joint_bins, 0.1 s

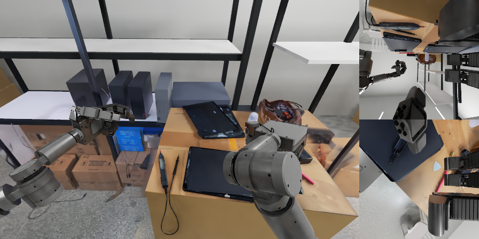R joints -73 121 -153 108 74 113 19, 434 -298 125, 2 -7 -100, -20 98 -8, 48, tips -59 -63 139, -70 -116 136, -47 -137 136, -6 -90 64. L joints -127 -49 -38 107 -165 35 -152, 552 199 186, -18 -97 15, 83 -24 -51, 53, tips -57 80 131, -66 138 125, -45 168 130, -11 105 33. Torso joints 145. Base. Camera 54 1 534, 81 -1 -58, -1 -100 0

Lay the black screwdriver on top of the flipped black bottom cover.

129 127 128 132 128 127 124 106 128 128 128 128 128 128 128 128 128 128 128 128 128 128 128 128 128 128 128 111 128 128 128 128 128 128 128 128 128 128 128 128 128 128 128 128
